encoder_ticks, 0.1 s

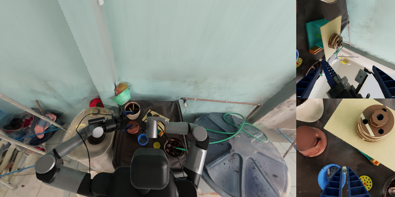R joints -111 -51 71 -111 -85 85 -4, 410 -24 174, 46 6 -89, 6 -100 -4, 8. L joints -78 102 -61 -123 139 21 18, 430 103 278, 53 -77 -36, 47 -10 88, 101. Camera -51 -15 1063, 67 0 -75, 2 -100 1
782,1464,2858,788,1079,3018,1997,8,1164,3205,1349,651,3627,2286,2253,101

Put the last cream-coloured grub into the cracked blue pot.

803,1479,2874,726,1109,2994,2009,0,1164,3205,1349,651,3627,2286,2253,102
